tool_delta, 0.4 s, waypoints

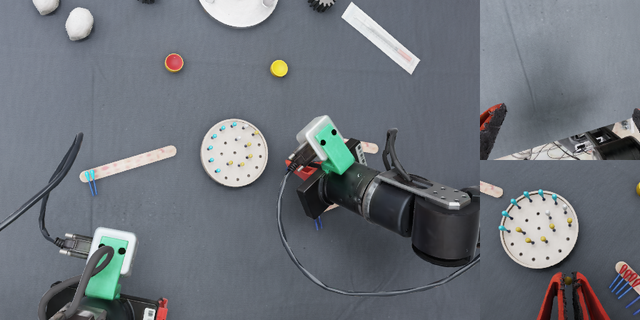R 236 633 63, -42 83 37, 75 9 65, 4. L 2 598 -102, 22 97 12, 96 -20 -20, 99. Camera 719, 24 97 10, 97 -24 0

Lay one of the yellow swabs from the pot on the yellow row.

R436517462500421530496
